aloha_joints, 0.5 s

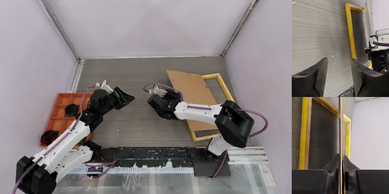R joints 54 94 53 -18 70 -13, 306 -158 150, 86 -40 -30, 12 -42 90, 5. L joints -27 52 32 -4 9 -53, 259 116 191, 73 -54 -41, -4 -64 77, 42. Camera -115 14 859, 50 2 -87, 0 -100 -2
[-0.468, 0.915, 0.555, -0.069, 0.158, -0.927, 0.48, 0.939, 1.635, 0.921, -0.310, 1.217, -0.235, 0.06]

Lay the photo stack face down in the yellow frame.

[-0.289, 1.134, 0.792, -0.116, 0.376, -0.725, 0.54, 0.901, 1.678, 0.716, 0.184, 1.356, -0.579, 0.00]
